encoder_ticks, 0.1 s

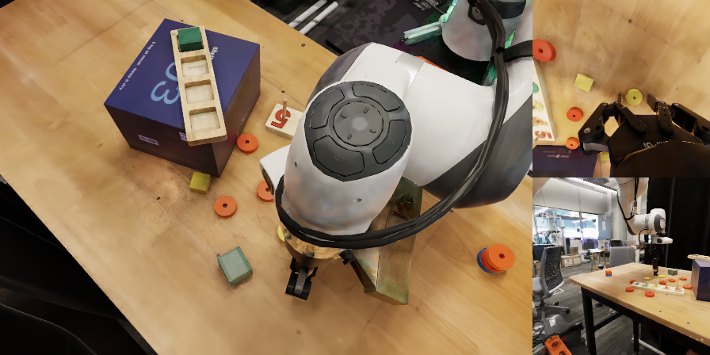R joints 3 39 10 -88 -9 126 76, 693 137 14, -1 0 -100, 86 51 -1, 55. Camera 830 208 556, -30 -35 -89, -75 66 0
2083,2492,2164,1049,1941,3478,2909,55

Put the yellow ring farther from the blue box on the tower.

2082,2488,2165,1046,1942,3478,2909,15
